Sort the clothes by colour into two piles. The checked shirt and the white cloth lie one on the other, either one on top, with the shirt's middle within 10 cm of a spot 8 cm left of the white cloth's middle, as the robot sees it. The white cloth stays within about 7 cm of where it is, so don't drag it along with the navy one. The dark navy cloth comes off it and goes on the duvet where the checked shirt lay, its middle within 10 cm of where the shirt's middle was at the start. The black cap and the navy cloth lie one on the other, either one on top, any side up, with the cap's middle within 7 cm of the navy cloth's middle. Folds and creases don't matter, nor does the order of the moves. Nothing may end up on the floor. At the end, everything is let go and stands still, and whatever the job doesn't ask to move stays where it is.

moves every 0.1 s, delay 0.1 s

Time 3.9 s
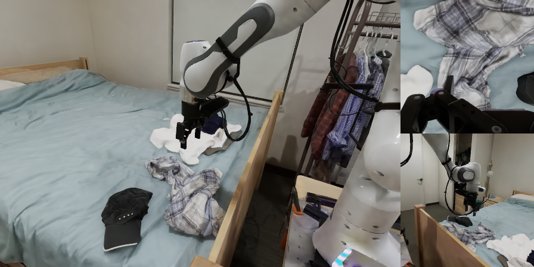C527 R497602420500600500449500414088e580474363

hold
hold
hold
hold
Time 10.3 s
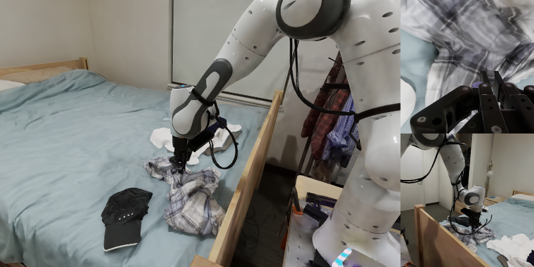C527 R488635427501600498448499414010e560491380

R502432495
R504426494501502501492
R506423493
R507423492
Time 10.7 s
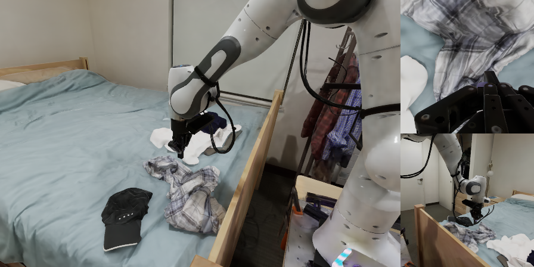C527 R487616429501600500449501414000e566485375

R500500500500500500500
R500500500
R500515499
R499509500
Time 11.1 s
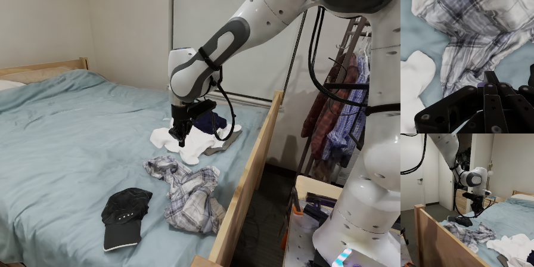C527 R488611429503600500449501414000e570481372

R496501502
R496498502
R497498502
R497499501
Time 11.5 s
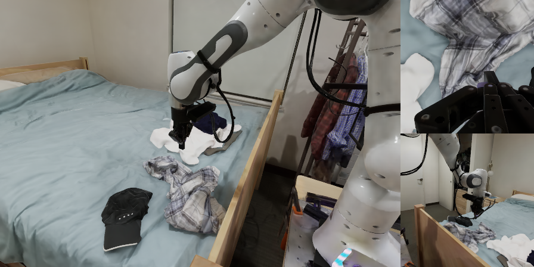C527 R488611429503600500449501414000e569482372

R498500501
hold
hold
hold
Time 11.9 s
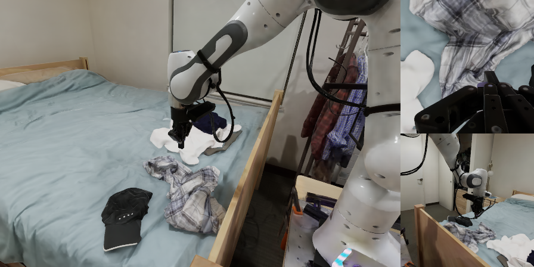C527 R487611430502600501449501414000e569482372

R501501498
R501501498
R501501497
R501501497
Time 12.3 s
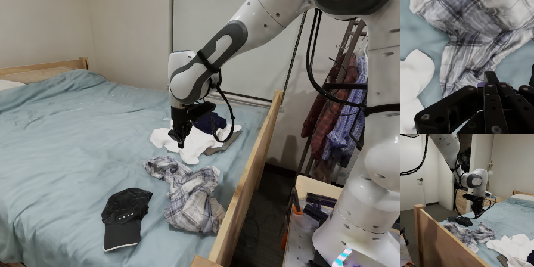C527 R487611430501600500449501414000e569482372

R501500498
hold
hold
hold
R498508500501500500514
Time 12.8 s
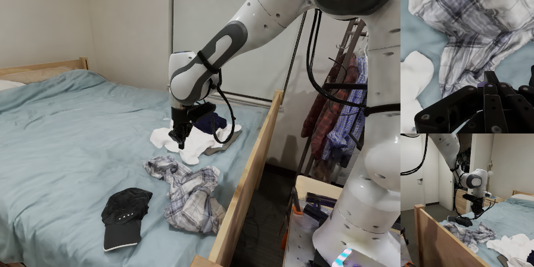C527 R487611429501600500449501414000e569482372

R497517500501500500513
R496526500501500501523
R496533501500500501514
R495536503500500501526
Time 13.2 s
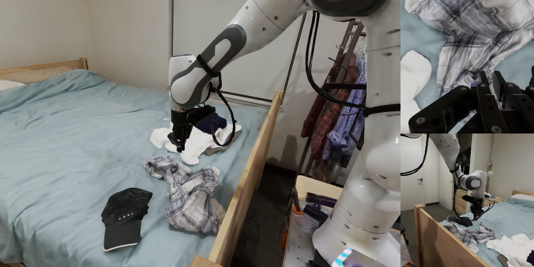C527 R487615429500600501449501414018e568483373

R495536504500500500518
R494535504500500500523
R494534504500499501514
R493534504500499501513
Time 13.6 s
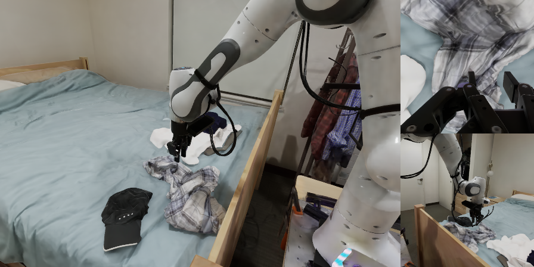C527 R486626429499600500449500414048e563487377

R493534505500499500505
R493534505
R493534506
R492525506
